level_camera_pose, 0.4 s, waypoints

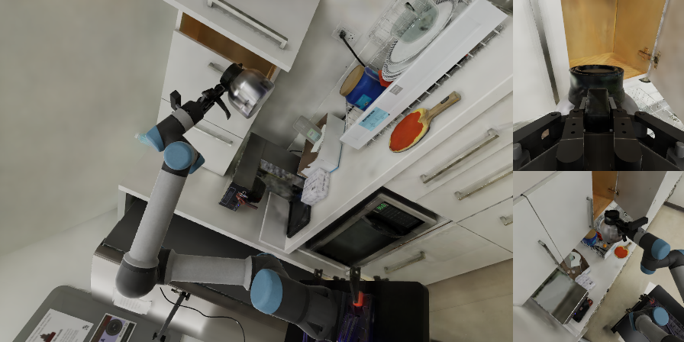R -92 -108 952, 75 36 56, 60 0 -80, 22. Camera 539, -30 15 94, 46 89 0
R477473488575536556560500420022

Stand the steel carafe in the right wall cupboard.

R501463488575534557561500420000
